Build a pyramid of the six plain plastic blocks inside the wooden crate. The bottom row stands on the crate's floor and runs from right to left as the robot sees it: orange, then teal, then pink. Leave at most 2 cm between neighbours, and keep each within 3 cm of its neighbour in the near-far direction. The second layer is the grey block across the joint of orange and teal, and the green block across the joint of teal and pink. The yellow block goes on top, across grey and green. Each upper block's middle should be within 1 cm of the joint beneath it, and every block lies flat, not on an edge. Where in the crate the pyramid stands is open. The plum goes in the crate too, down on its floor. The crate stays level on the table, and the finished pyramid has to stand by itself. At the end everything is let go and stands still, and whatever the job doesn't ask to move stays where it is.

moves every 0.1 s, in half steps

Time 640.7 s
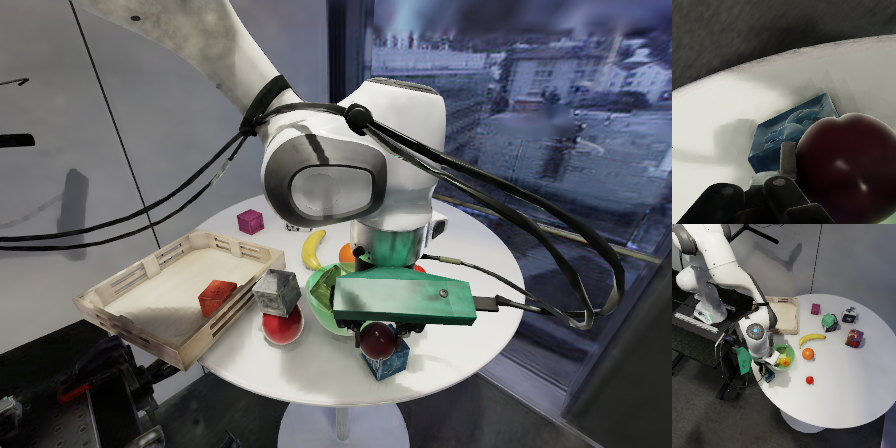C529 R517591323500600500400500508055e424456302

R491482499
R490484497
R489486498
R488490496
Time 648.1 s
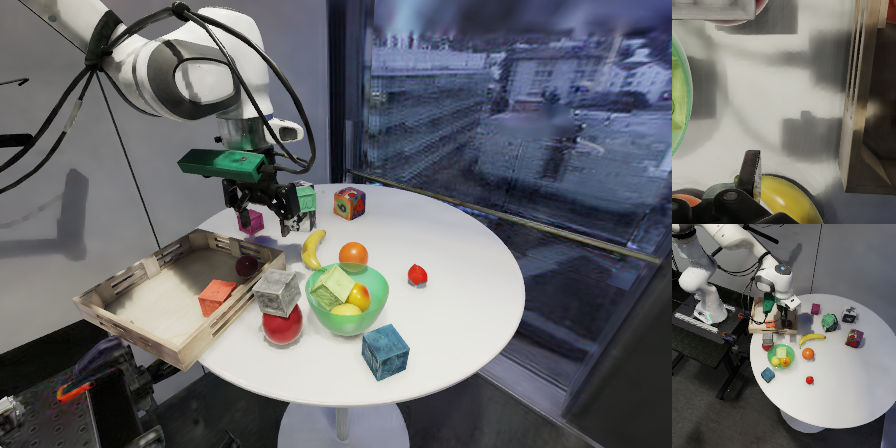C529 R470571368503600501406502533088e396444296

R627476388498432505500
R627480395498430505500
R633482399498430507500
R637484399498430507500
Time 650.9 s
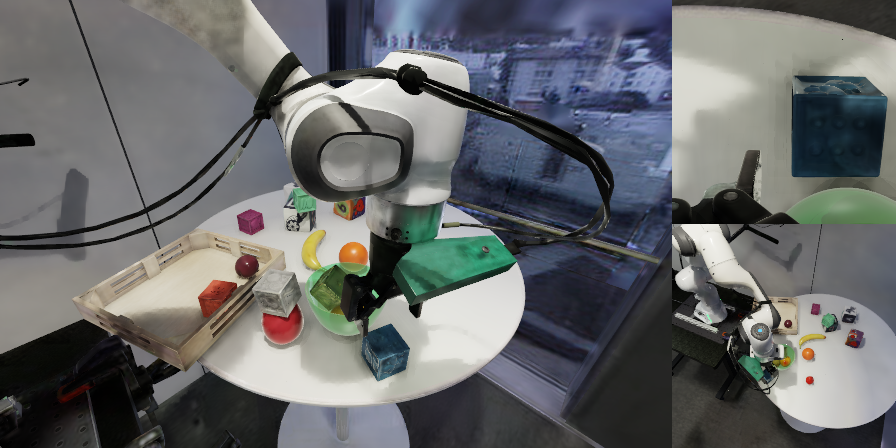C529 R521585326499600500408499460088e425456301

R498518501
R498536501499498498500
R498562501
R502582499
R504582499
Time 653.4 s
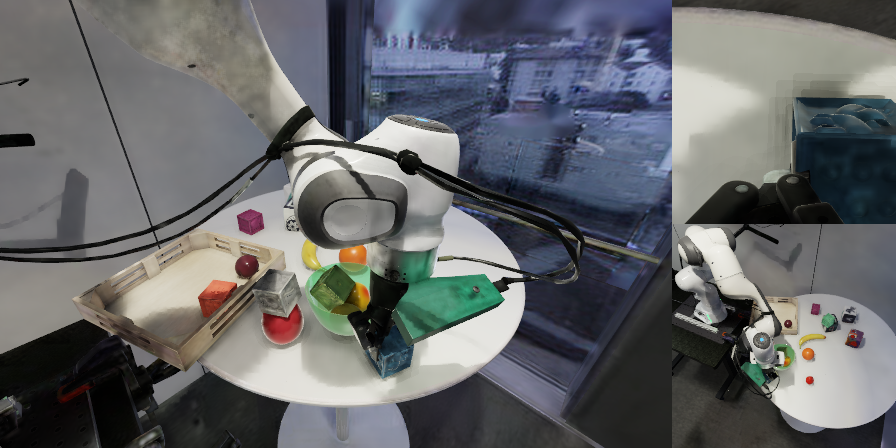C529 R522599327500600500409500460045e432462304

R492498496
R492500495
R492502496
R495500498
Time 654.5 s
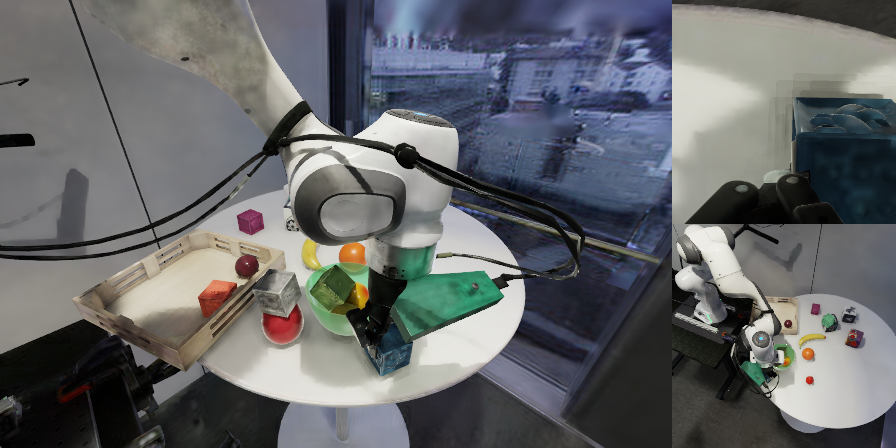C529 R522597327500600501409500459045e430460303

R497410497
R494370496498498501490
R494342496
R466332506498492501490
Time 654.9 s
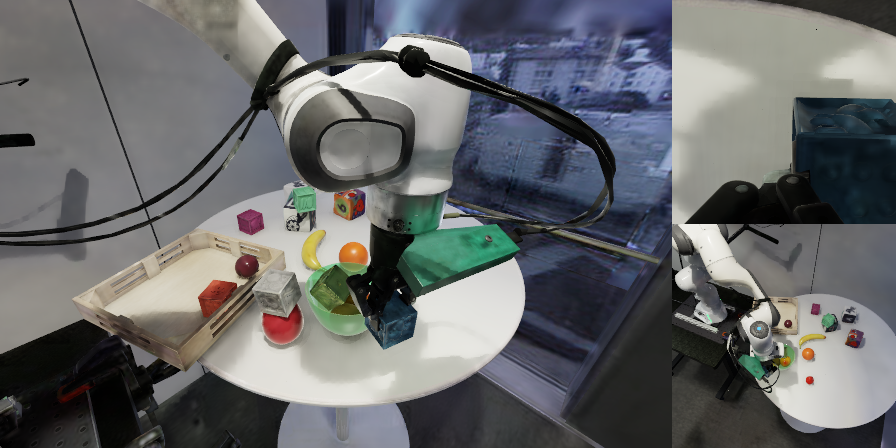C529 R521579327500600501410500456045e422454299

R443334519498486501490
R401376539497478499490
R368418554497472499490
R340466562498468501490
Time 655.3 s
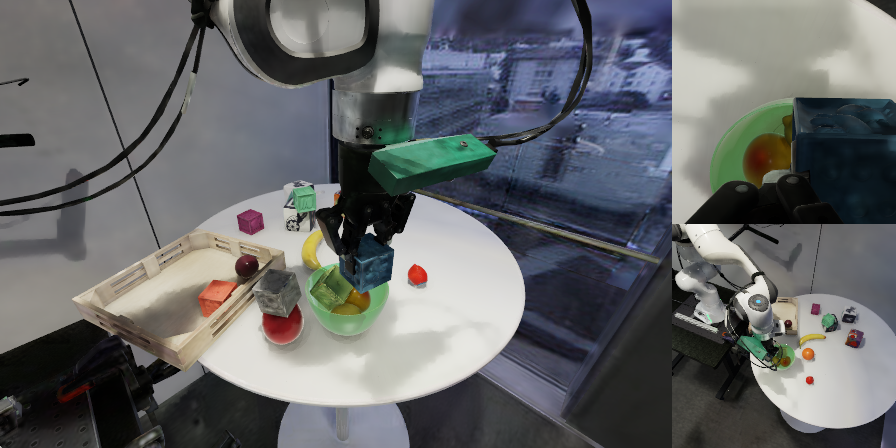C529 R509560333500600501416501446045e407446292

R328496565498464501490
R324512562498460501490
R329518562499458498490
R337518561500458496490
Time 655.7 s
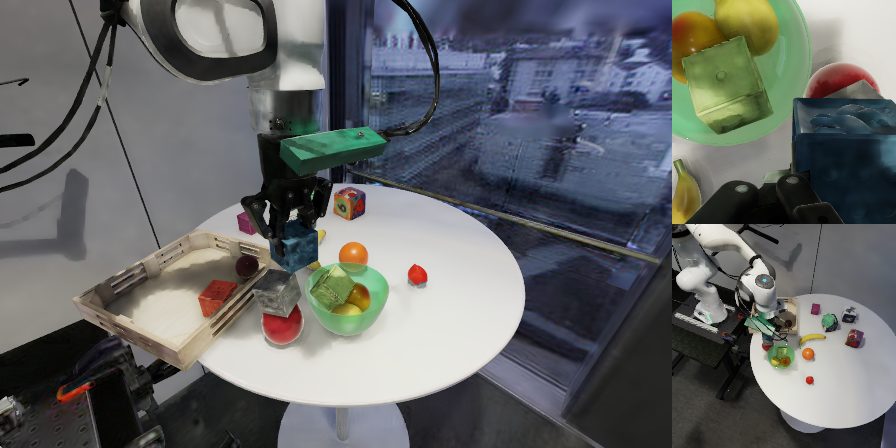C529 R482561344497600499429497429045e393442287

R343516561502458495490
R346514562502456495490
R345514565504456494490
R344514567505458496490
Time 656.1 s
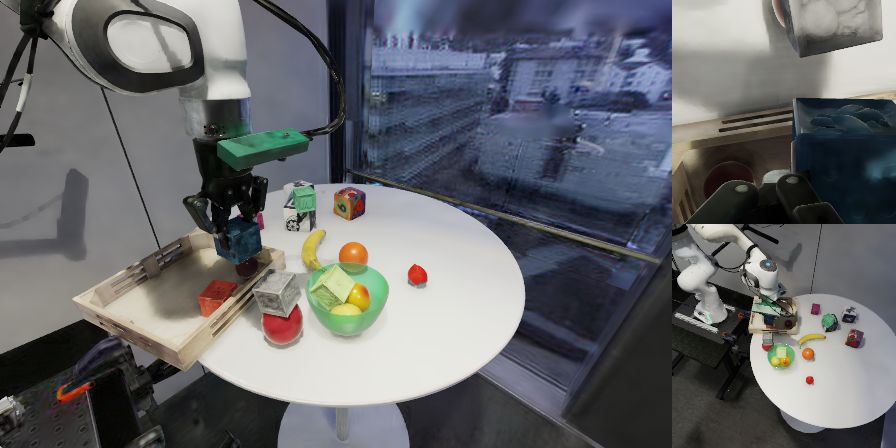C529 R457564353498600497447497415045e383441283

R343516570507460497490
R347534570508464499490
R353554570508468499490
R394594553509476501490
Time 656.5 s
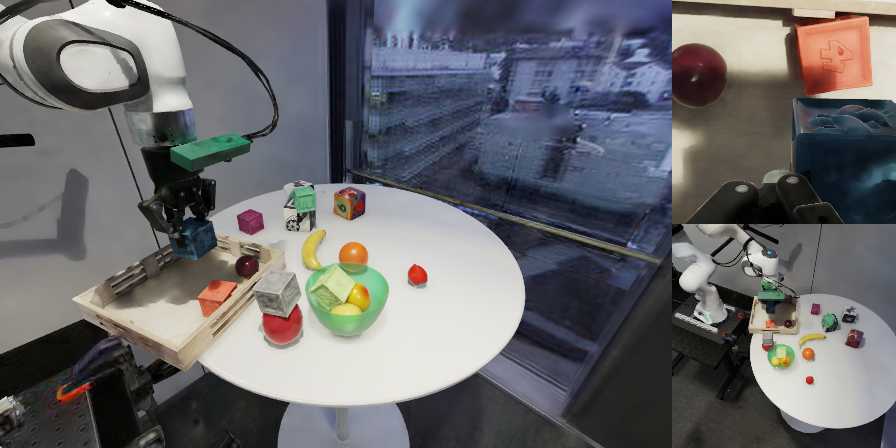C529 R434570362500600497467498406045e378442281

R432628536507484502490
R479636519506494504490
R508634510504500505490
R519610512504502505490
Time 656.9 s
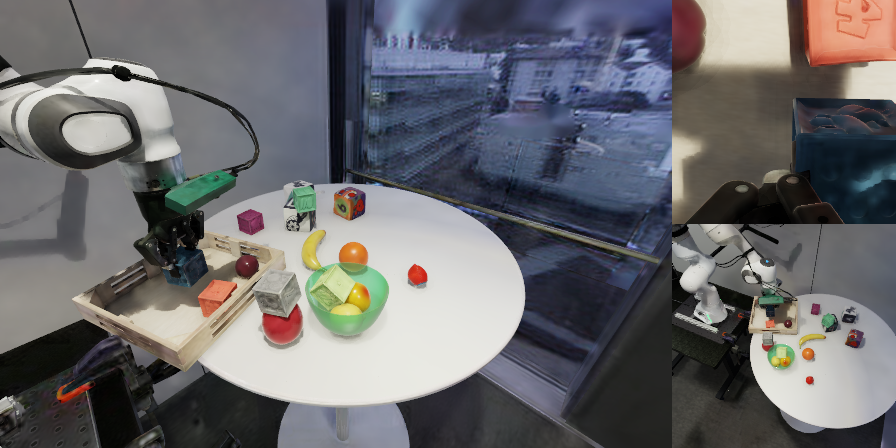C529 R428587362501600499473499404045e384442289

R526588514
R525566514
R523552517
R520538518
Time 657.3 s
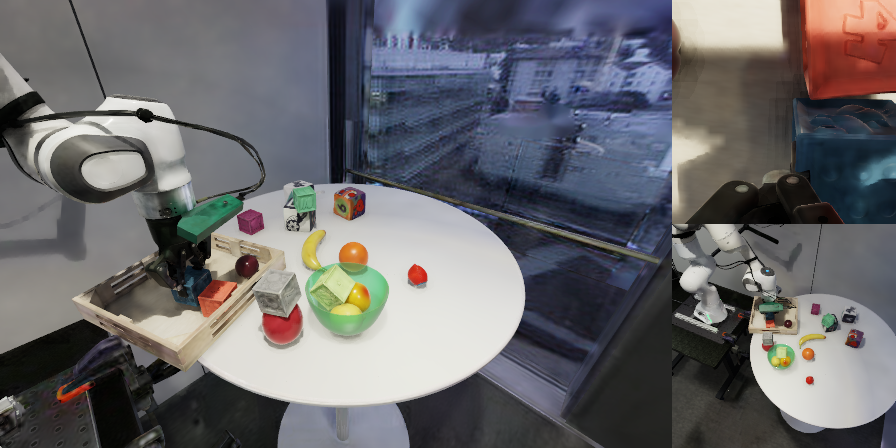C529 R429597361500600499472499404045e391444298

R519530521
R519522521
R519514521
R519510523
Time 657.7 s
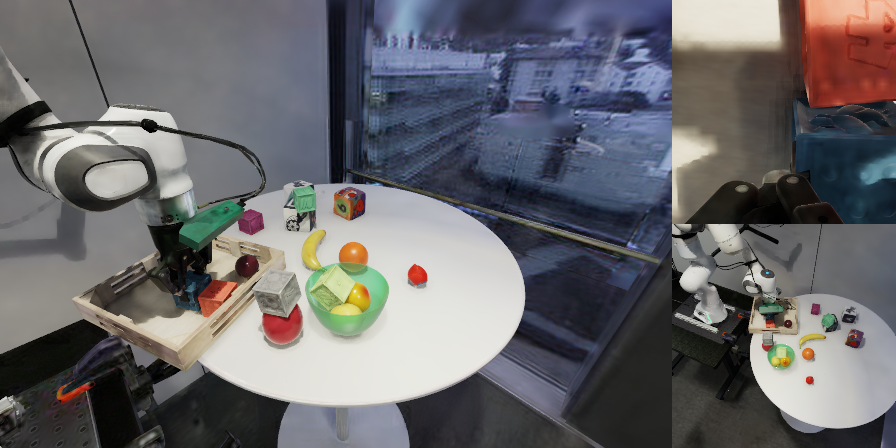C529 R429599361499600499472499404045e393444300

R519508523
R519506523
R519506521
R515508518
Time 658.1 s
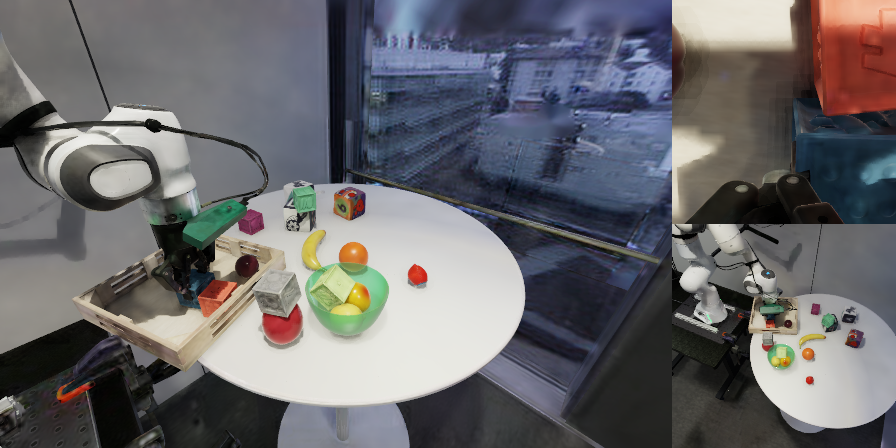C529 R430600362500600500472500404045e394445301

R509508512
R503506507
R499502503
R496498501
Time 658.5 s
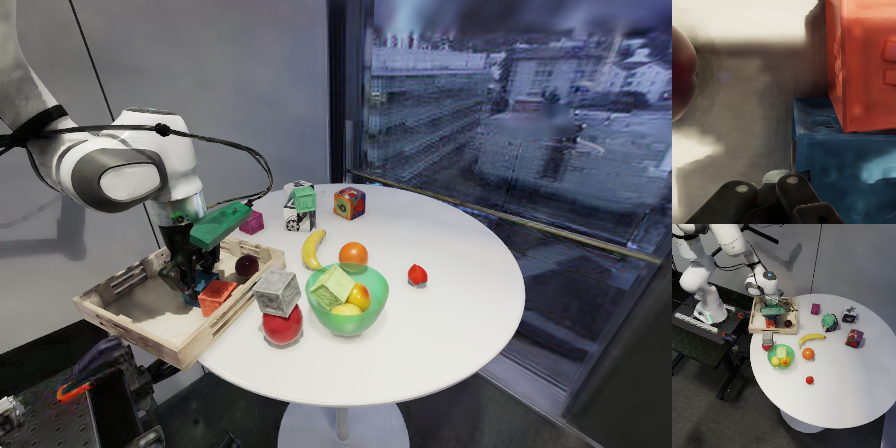C529 R432601363499600500472500404045e396446303

R496496500
R496496500
R496496500
R496496500
R496496500
R496496500
R497496499
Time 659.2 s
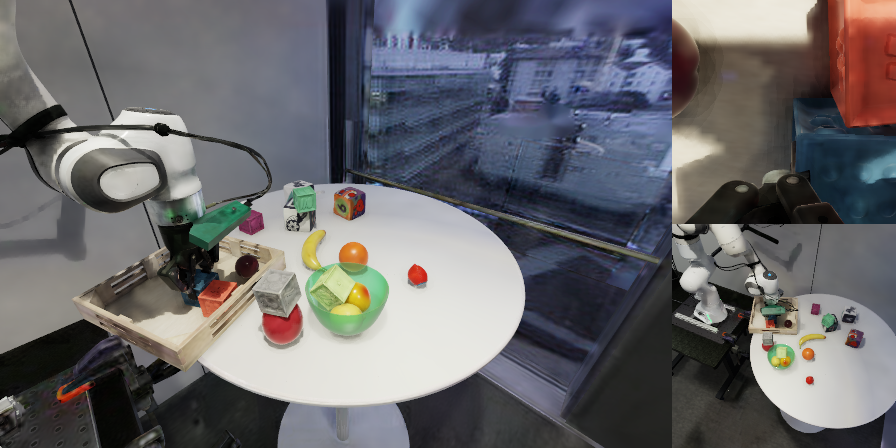C529 R431601364499600500472500404045e396446303

R499496498
R501496497
R501496497
R500498496
R500500496
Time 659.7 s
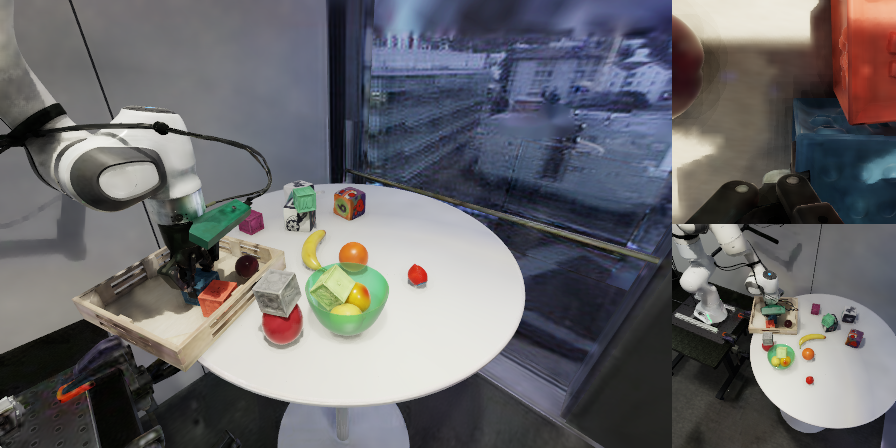C529 R431600364499600501472501404045e395445303

R500500494
R500500494
R498504494
R499510496
R499510498498500501540
R502508499500500500540
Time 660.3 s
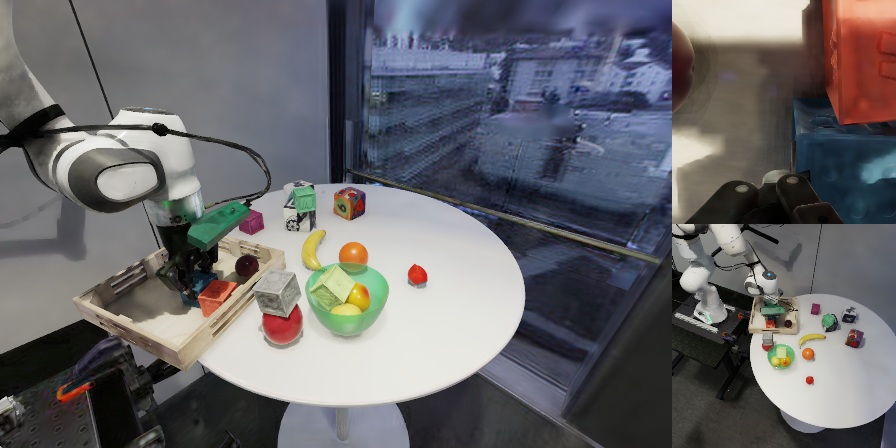C529 R431601363499600500472500404048e395445303

R503506501500500500540
R503506501500500500536
R503490501500500500527
R503474501500500500518
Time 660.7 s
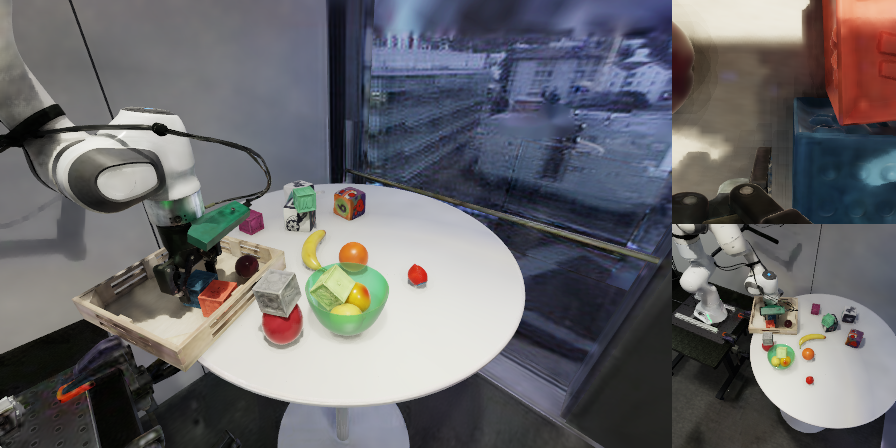C529 R431600363499600501472500404082e395445302

R504436509500500500510
R501404515
R503384554498504501500
R505376594498510501500
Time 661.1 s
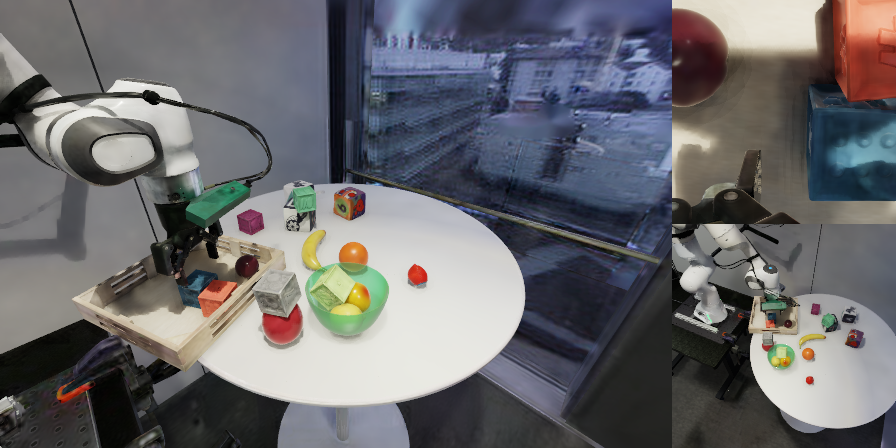C529 R432589367500600501471501404087e390443296

R506410635498516501500
R507448662496520501500
R508492674494524502500
R515526682493526503500
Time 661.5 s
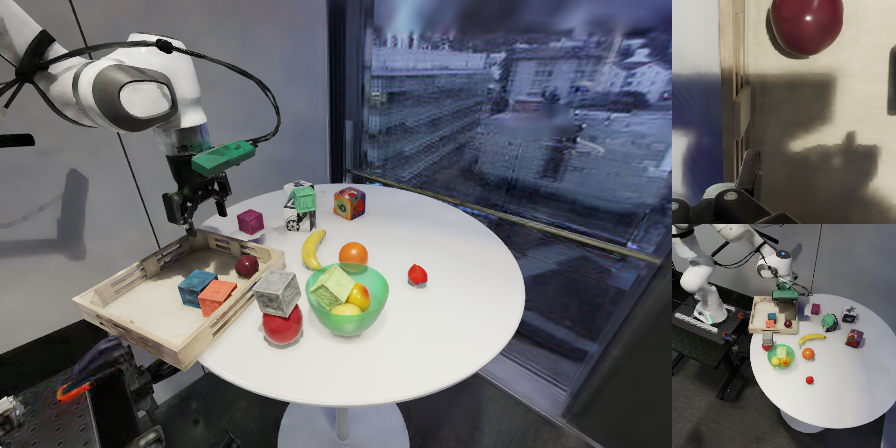C529 R432576388501600504461504408087e390444299

R521546687491526504500
R524556688491526504500
R525556687490524502500
R527554684490522502500
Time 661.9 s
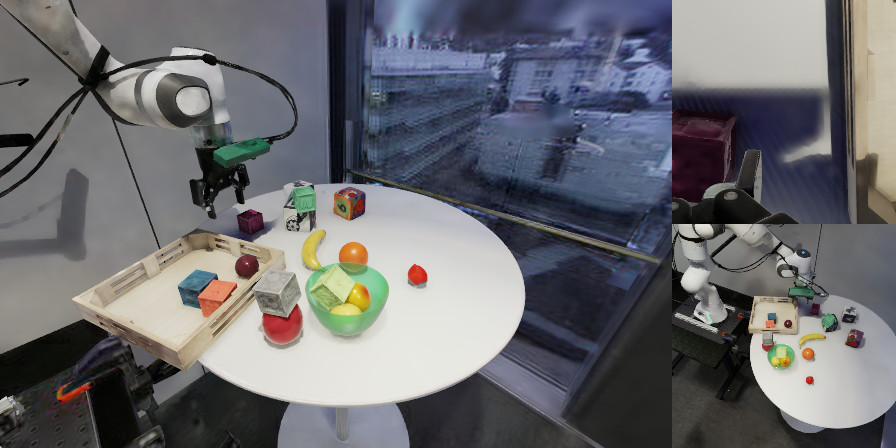C529 R433580413500600504450503414087e400452316

R524548660491516499500
R525542636491514499500
R524538602493510498500
R523532577492506496500
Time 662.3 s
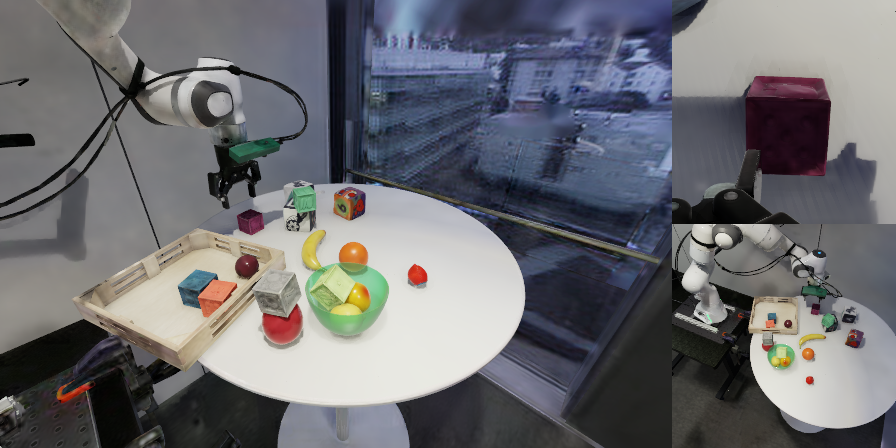C529 R435583432498600503444502417087e405461329

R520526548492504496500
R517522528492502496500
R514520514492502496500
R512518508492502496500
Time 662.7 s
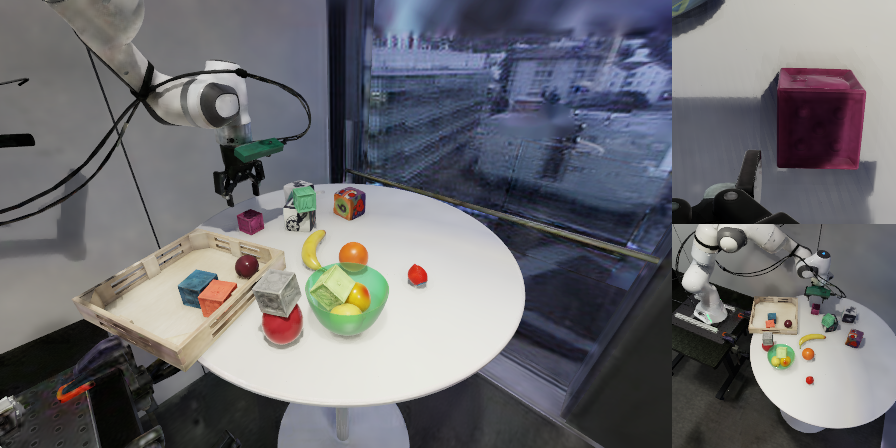C529 R436584436498600503444501417087e406464333

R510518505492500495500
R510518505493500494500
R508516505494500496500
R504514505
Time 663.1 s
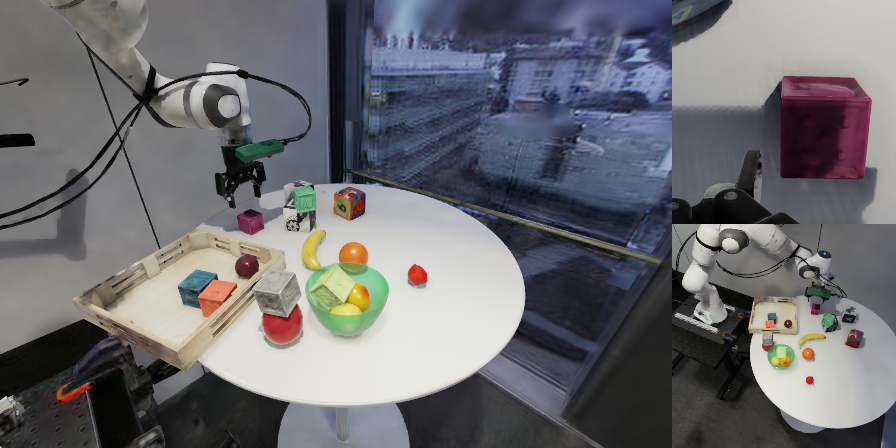C529 R437586436500600500444500417087e407466334

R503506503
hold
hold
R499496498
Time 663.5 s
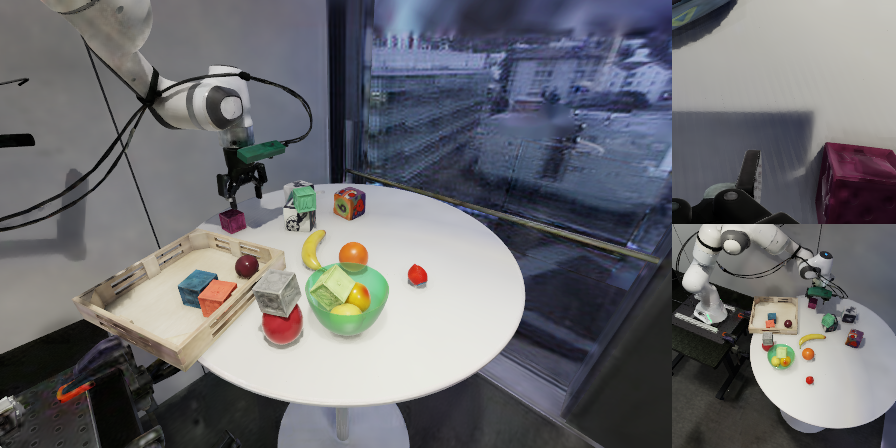C529 R437587437500600499444500417087e407467335

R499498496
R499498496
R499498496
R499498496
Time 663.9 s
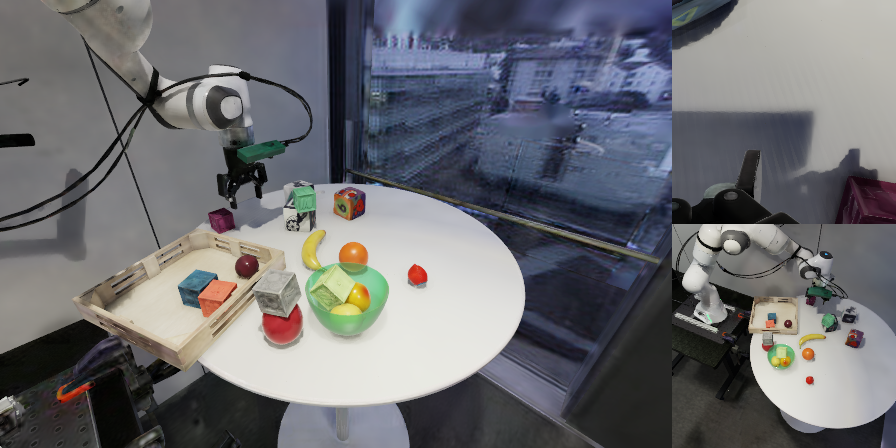C529 R437587437500600499444500417087e407467335

R499498496
R499498496
R499498496
R482498498
R464498501
R429498505500506500500
R401498509500512500500
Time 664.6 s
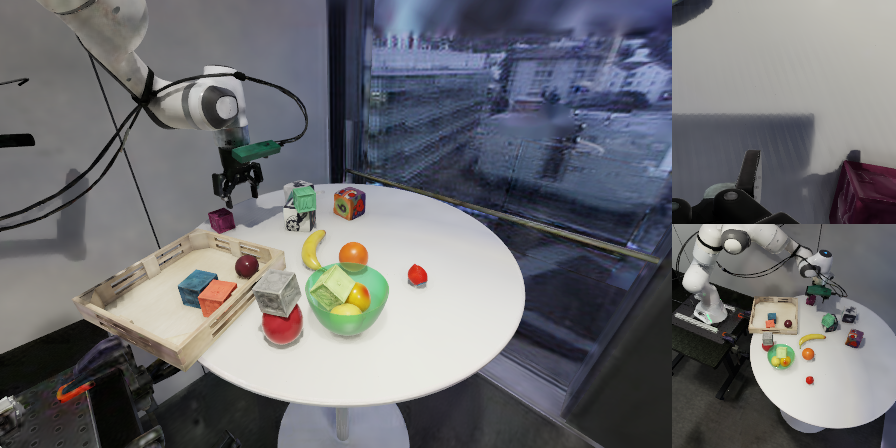C529 R432587438500600499442499418087e405467336

R394496508502520499500
R400494506502526499500
R425494500502522499500
R448496498504516499500
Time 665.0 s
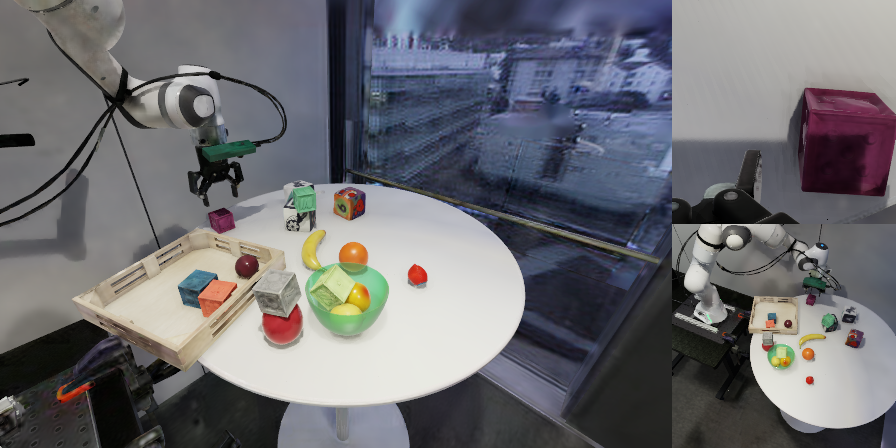C529 R416587440500600498434499425087e400466337

R475498497504510499500
R492498495504506500500
hold
hold
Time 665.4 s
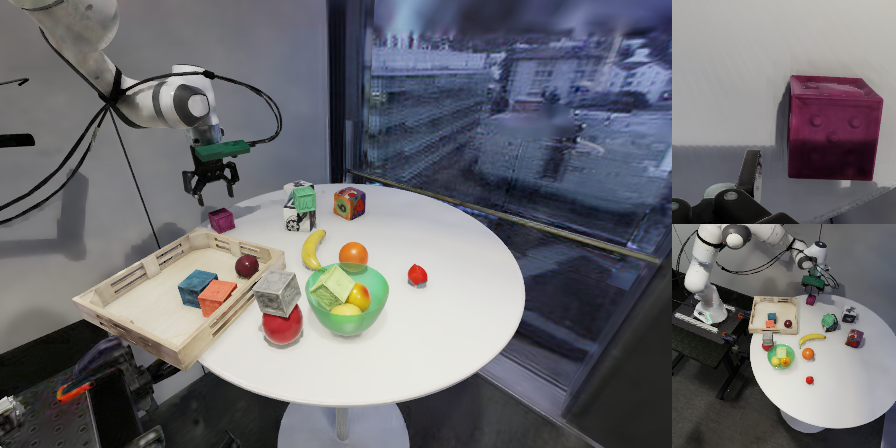C529 R414586440500600498432498426087e399465336

hold
hold
hold
hold
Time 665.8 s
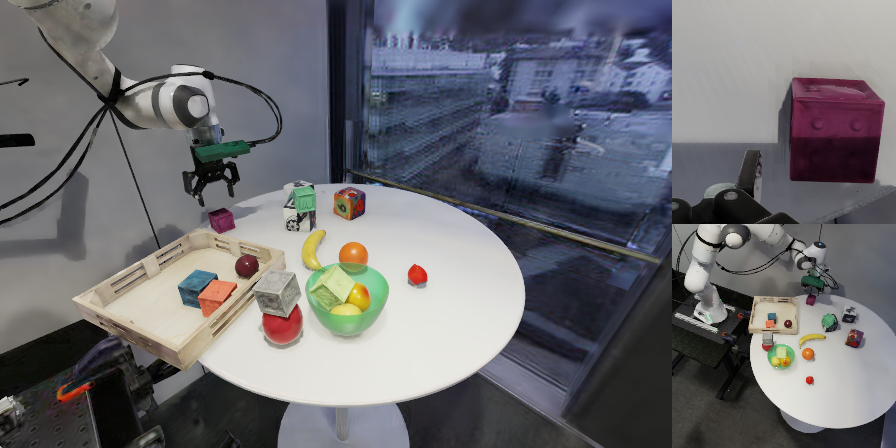C529 R415586440500600500432500427087e399465336

hold
R496500501
R494500502
R495502504
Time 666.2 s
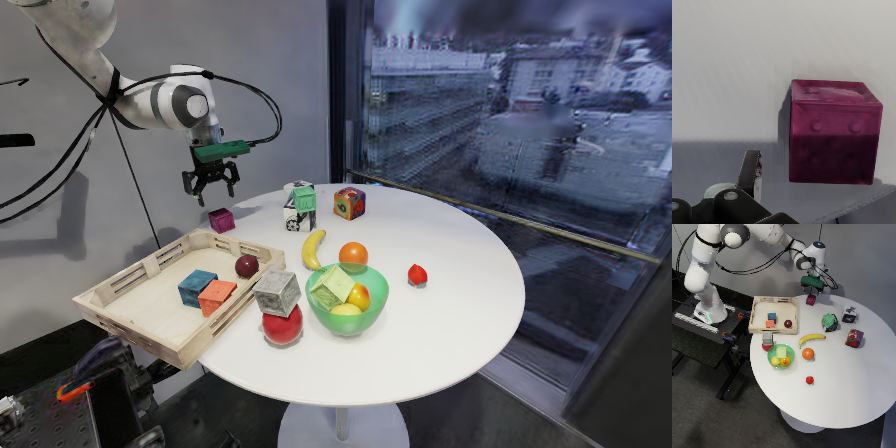C529 R415586439500600500432500427087e399464335

R497502503
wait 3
R500522504
R500540504
R498566507
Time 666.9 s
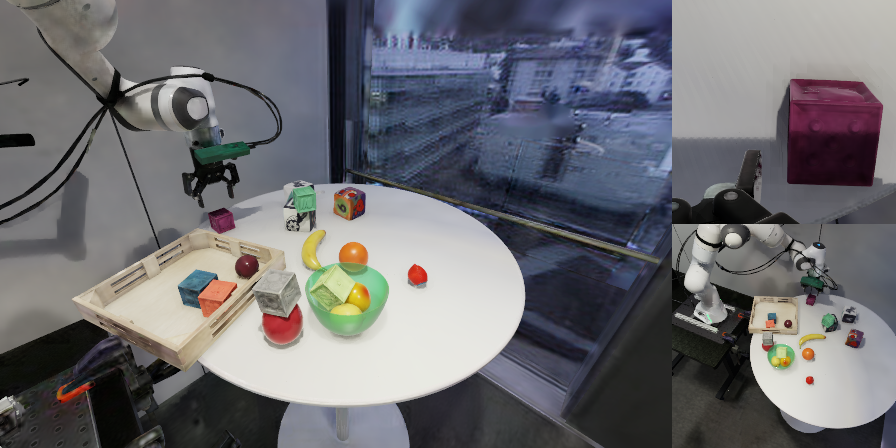C529 R414588439500600500432500427087e399465336

R500586506500502500500
R501586508
R505576507
R507558508
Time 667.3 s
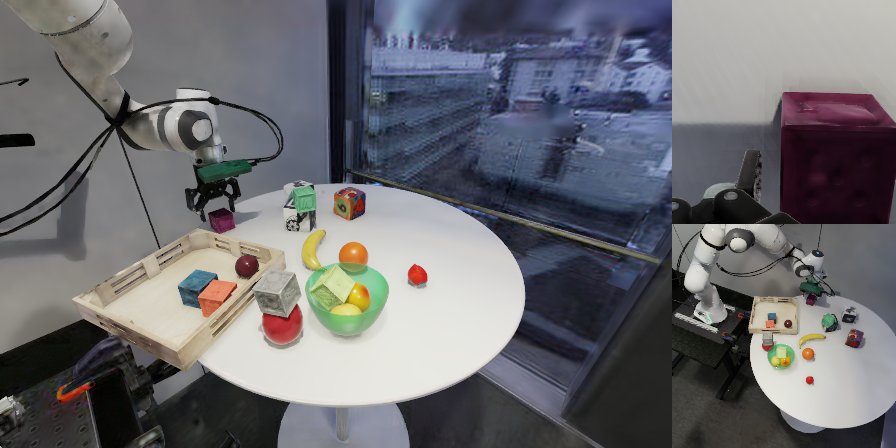C529 R413599439498600500431499428087e401469340

R510542509
R510526509500500496460
R512516510500498494460
R512510510500498494460
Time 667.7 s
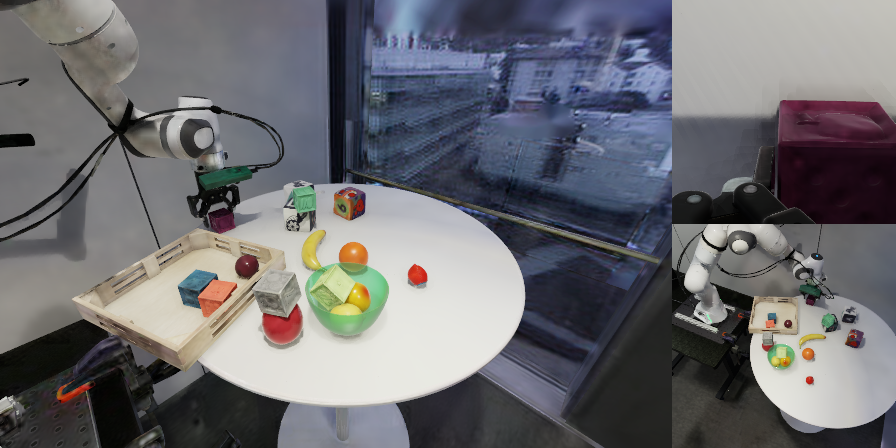C529 R413603439498600501430499428070e402471341

R512508508498498494460
R512508508498498494460
R512506508498498494460
R509496507498498494460
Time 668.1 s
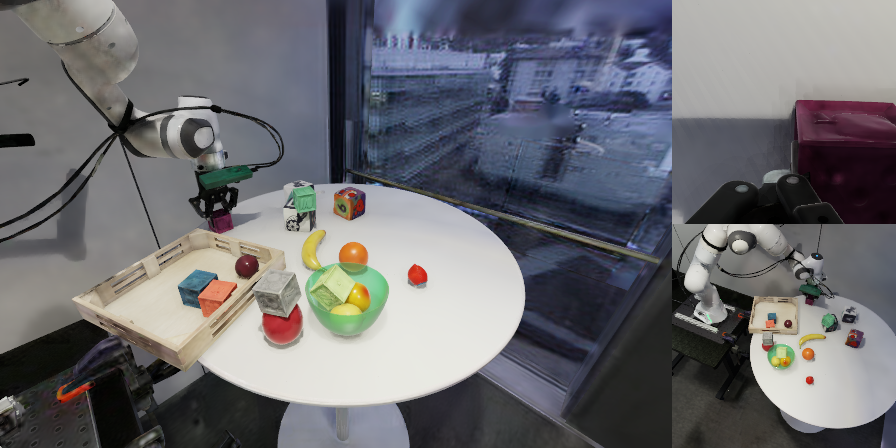C529 R413602439498600501431500428045e401471341

R508484505499498496460
R508484505499500496460
R508486504497500497460
R504488500
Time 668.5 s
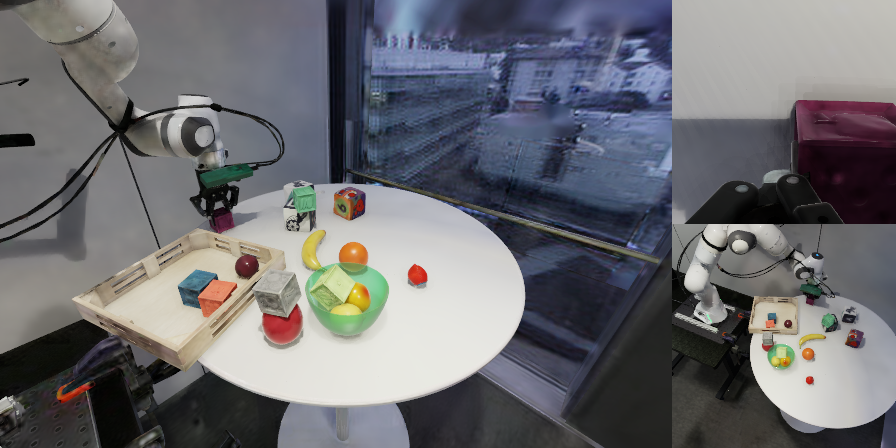C529 R414602440499600502431501428045e401471341

R504490499
R503492497
R503492497
R503492497
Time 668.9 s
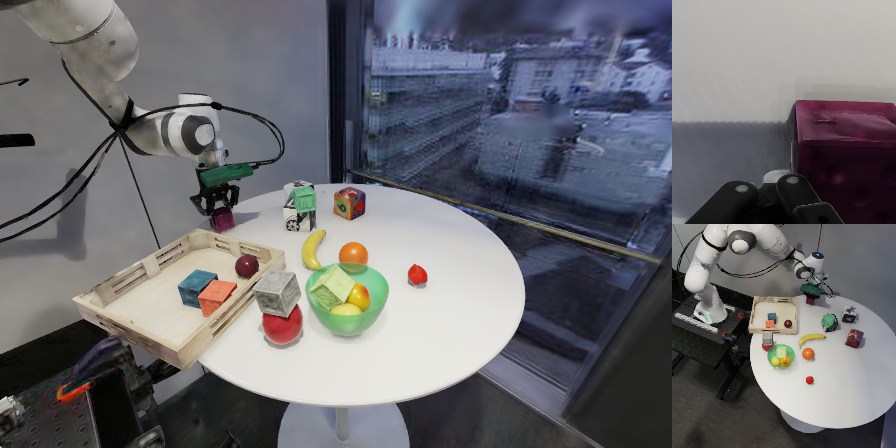C529 R414601440499600501431500428045e401471341

R502494499
hold
hold
hold
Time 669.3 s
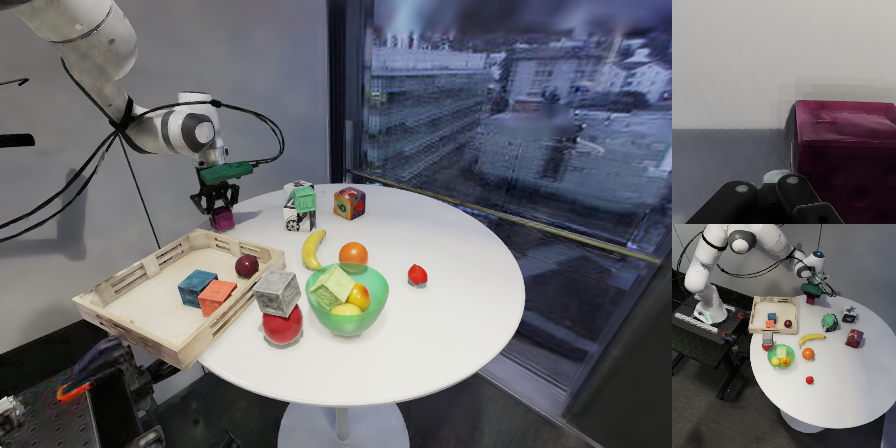C529 R415600440500600500431500428045e401471341

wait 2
R500486494
R500472489
R500440478
R499414468
R499384436501494502490
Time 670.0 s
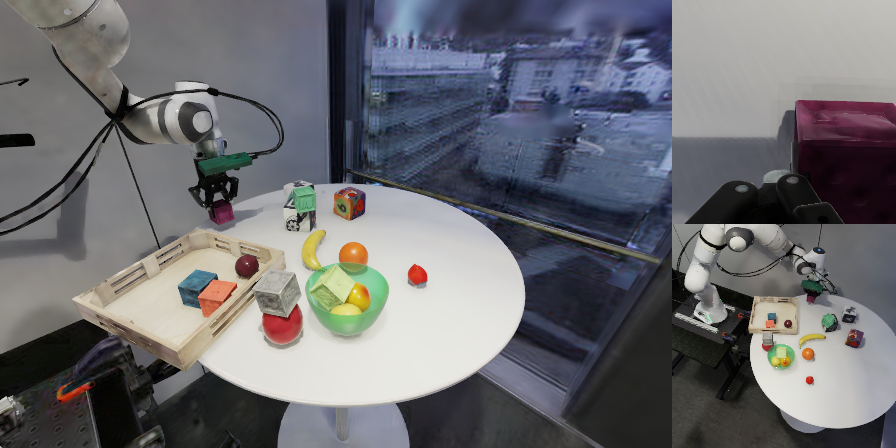C529 R415593440501600499431501428045e400467337

R498364403501488502490
R492382360501478504490
R488408327502470506490
R483454301502462506490
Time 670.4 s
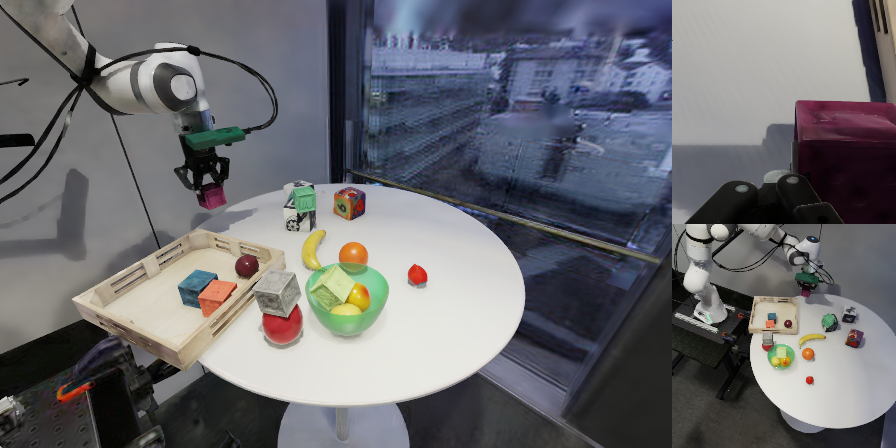C529 R417576424502600499439500421045e396454322

R482490289502458506490
R483518291504456505490
R485536296506456504490
R491554311508460504490
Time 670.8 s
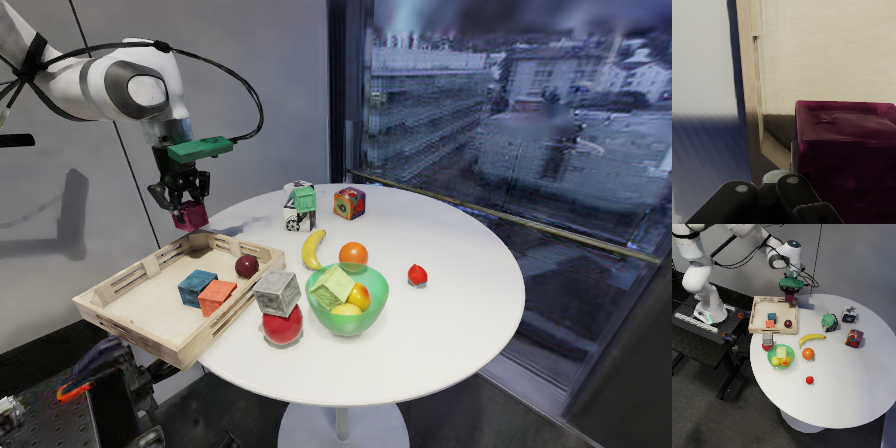C529 R415578396500600496457497410045e390445305

R498566324510462503490
R507576360511472500490
R516582394511480500490
R518574435509488501490
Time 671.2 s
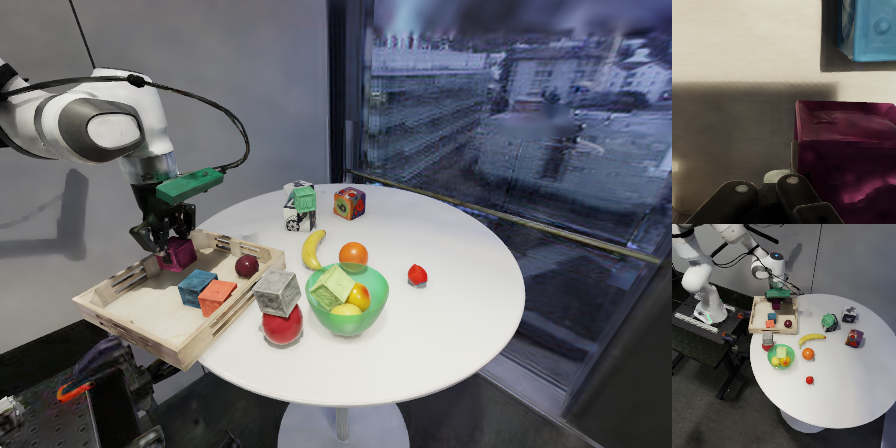C529 R416589375500600497470497405045e387443298

R519566465509494501490
R517556487507498502490
R515550499507498502490
R511542502506498500490
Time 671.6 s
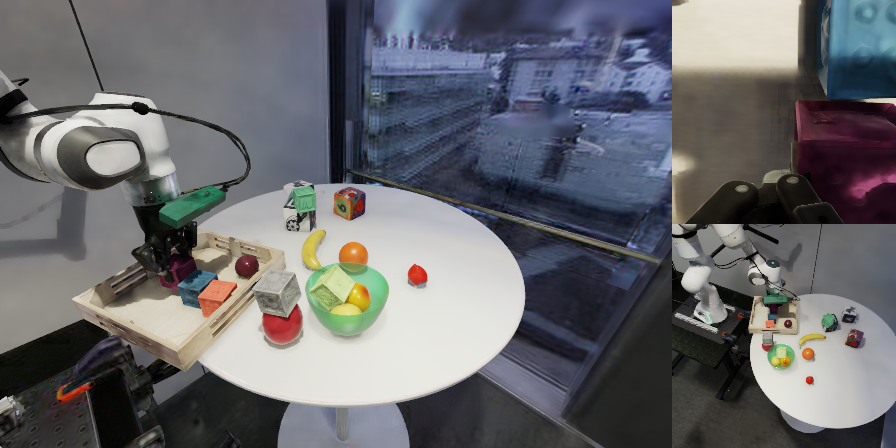C529 R417597371500600498470498404045e390444302

R512536504506498500490
R510524503506496500490
R512516504504496500490
R512510504
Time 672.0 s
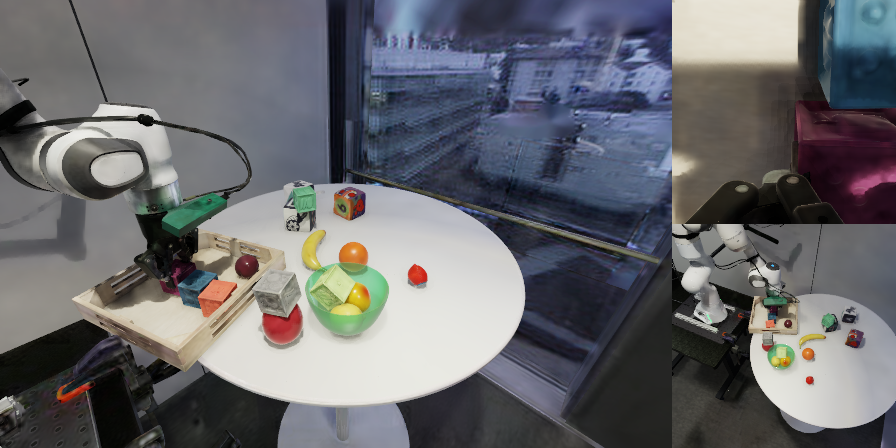C529 R417600371499600498471498404045e392445305

R513506506506498498490
R513506506506498498490
R513506506506498498490
R510506503
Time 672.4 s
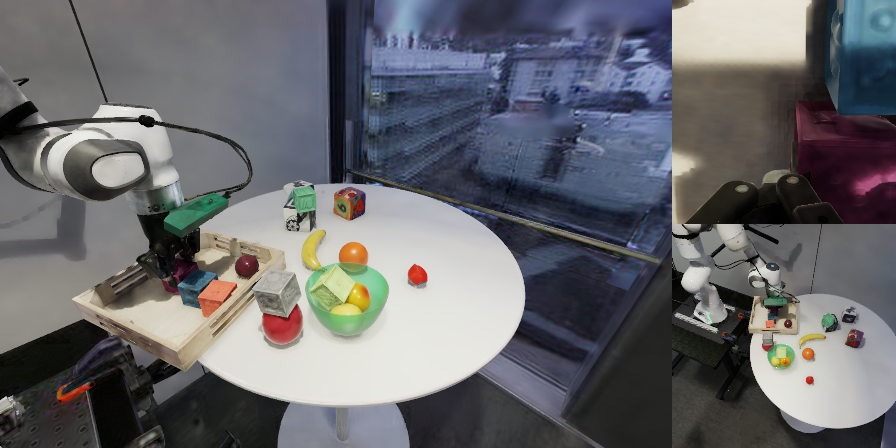C529 R418600372500600500471500404045e392446305

R506504500
hold
hold
R496500500
